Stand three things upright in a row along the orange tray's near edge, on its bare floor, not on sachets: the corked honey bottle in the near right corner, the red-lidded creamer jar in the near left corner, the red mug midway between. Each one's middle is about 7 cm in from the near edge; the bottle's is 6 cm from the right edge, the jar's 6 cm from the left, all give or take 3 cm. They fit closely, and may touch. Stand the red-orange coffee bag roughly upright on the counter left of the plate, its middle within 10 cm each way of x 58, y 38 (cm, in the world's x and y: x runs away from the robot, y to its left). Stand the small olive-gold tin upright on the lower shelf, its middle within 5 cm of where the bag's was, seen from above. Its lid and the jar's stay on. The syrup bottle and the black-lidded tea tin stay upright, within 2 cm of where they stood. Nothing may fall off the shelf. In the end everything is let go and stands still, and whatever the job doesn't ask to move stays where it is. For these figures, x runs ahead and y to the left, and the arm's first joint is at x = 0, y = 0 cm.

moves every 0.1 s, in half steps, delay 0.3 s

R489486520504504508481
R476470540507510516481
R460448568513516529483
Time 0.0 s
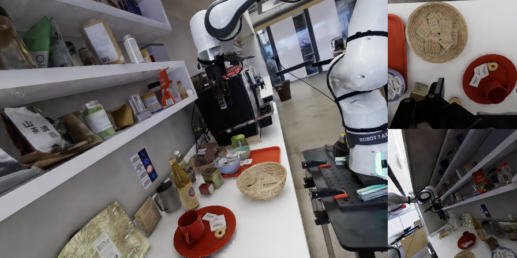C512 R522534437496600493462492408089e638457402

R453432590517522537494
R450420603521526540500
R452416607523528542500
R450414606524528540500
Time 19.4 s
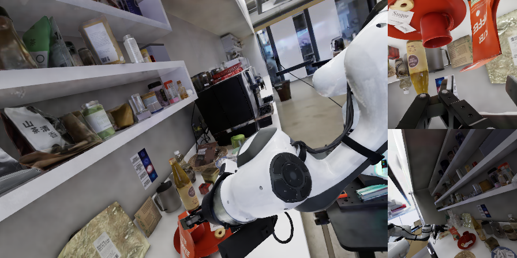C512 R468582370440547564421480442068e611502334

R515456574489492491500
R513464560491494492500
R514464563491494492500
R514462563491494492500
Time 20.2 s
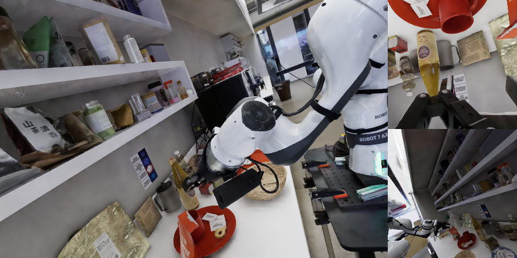C512 R472573392442557558422482439068e611486343

R512456571491492492500
R510462557491492495500
R509464559489492494500
R509462562489492494500
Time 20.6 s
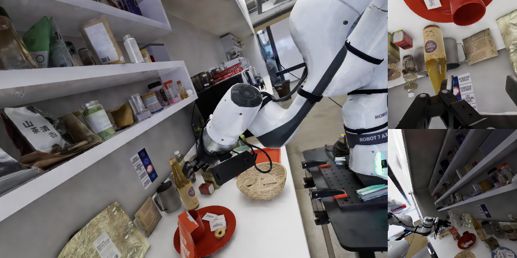C512 R474568403443561555423484438068e610478351

R509456572492492494500e505450571
R506462556493494497500e506460559
R505460558493492497500
R505456561493492497500
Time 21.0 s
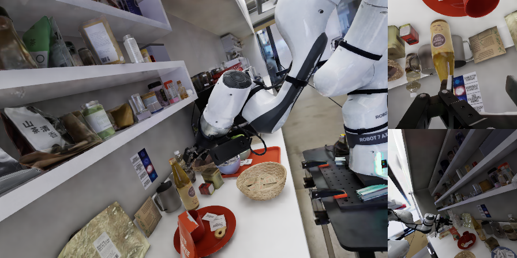C512 R476563414444566551424485437068e609470360

R506450572494492495500
R503458559494494498500
R504460562494494498500
R506458566497492497500
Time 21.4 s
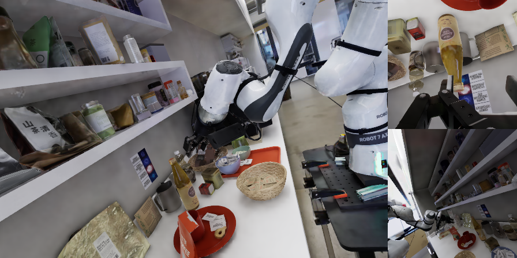C512 R478558425446569547425486435068e610464370

R506450575498492496500
R504456562498494499500
R504454565498494499500
R504450568500494497500
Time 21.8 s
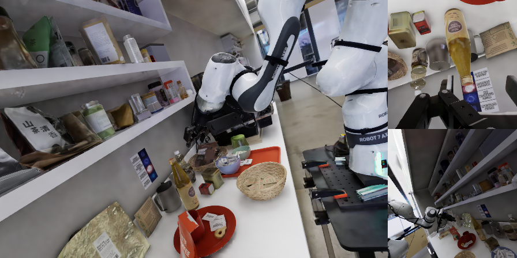C512 R480554435446572543427486433068e611459380

R504440578500494497500
R500446564
R498442566498498499500
R500440570498496499500
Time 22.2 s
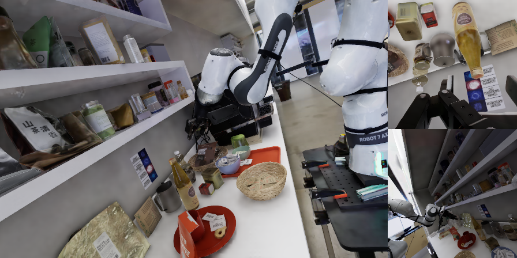C512 R482550446446574540430488429068e614457389

R503432579498496499500
R498438566
R500438567497496500500
R499436568497494500500
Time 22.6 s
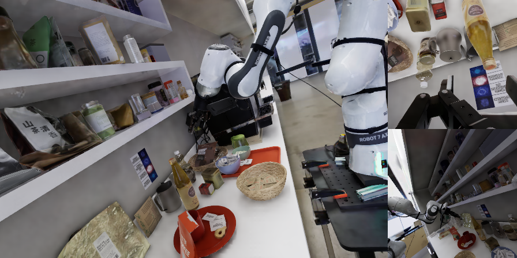C512 R484546457447575538432489427068e616455396

R503430579498494499500
R498436566
R500436567499494502500
R499434568499492504500
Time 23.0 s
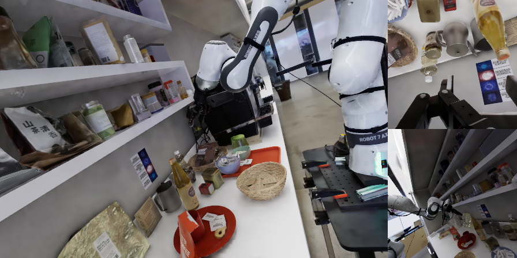C512 R485541468447577536435491425068e617455401

R503428579499492504500
R500434567499494504500
R499432568499494504500
R499430568499492504500
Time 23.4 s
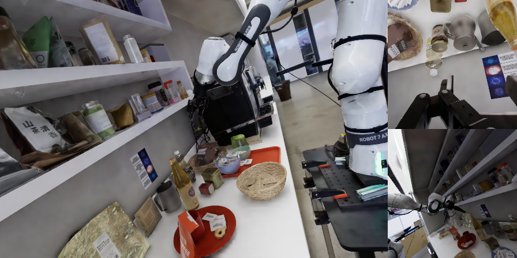C512 R487536478447577535438492422068e618454405

R501426578499492504500
R498432566499494504500
R499432568499492504500
R499430571501492506500
